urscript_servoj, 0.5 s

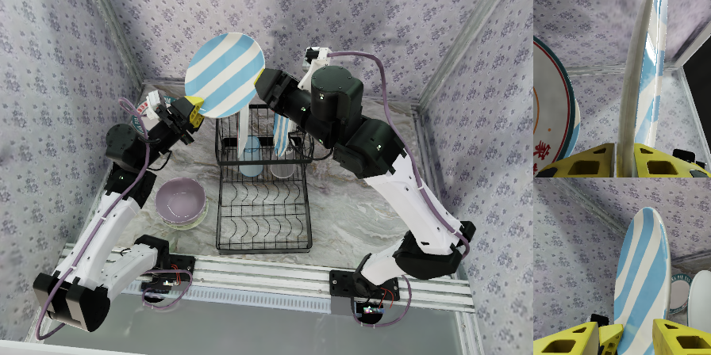R joints 56 85 116 -40 15 51, 259 13 522, 74 66 -14, 36 -57 -74, 28. L joints -12 47 45 18 30 -98, 279 167 418, 73 -64 23, -17 15 97, 6. Camera -195 -22 947, 49 3 -87, 9 -100 1
servoj([0.9842, 1.4808, 2.0312, -0.6969, 0.2534, 0.8821]) # right
rq_move(178) # right
servoj([-0.2104, 0.8230, 0.7834, 0.3170, 0.5278, -1.7129]) # left
rq_move(240) # left

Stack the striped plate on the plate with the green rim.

servoj([1.0632, 1.3910, 1.9197, -0.7622, 0.3936, 0.8502]) # right
rq_move(115) # right
servoj([-0.0678, 0.9704, 0.8901, 0.2030, 0.4039, -1.7346]) # left
rq_move(255) # left
